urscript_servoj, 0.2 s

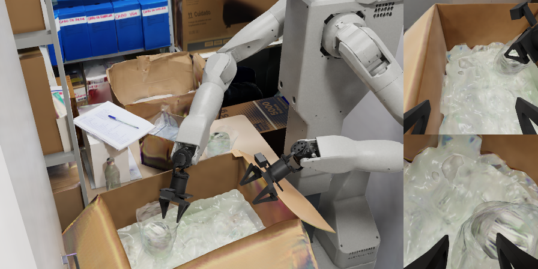R joints -61 4 90 48 -70 -37 -4, 673 296 144, 35 46 -81, 79 -61 0, 49. L joints -37 39 17 -131 52 34 -22, 436 405 301, 86 8 -50, 9 -100 1, 89. Camera 905 1509 1391, -22 -78 -59, -96 27 0
servoj([-1.0706, 0.0700, 1.5793, 0.8316, -1.2211, -0.6431, -0.0626]) # right
rq_move(116) # right
servoj([-0.6392, 0.6721, 0.3010, -2.2916, 0.9154, 0.5892, -0.3915]) # left
rq_move(3) # left

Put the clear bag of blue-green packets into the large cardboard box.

servoj([-1.0875, -0.0140, 1.5364, 0.9910, -1.2509, -0.6785, -0.1300]) # right
rq_move(1) # right
